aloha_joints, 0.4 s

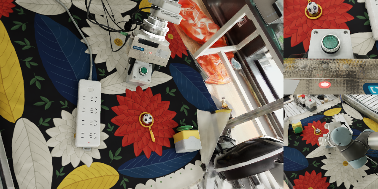R joints 7 -88 131 -165 -110 29, 523 70 61, 53 -26 -81, -44 -90 0, 70. Camera 799 -376 760, -24 50 -83, 39 83 39
[0.121, -1.539, 2.290, -2.885, -1.922, 0.507, 0.63]

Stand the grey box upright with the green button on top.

[0.224, -1.368, 2.435, -3.415, -2.105, 0.491, 0.47]
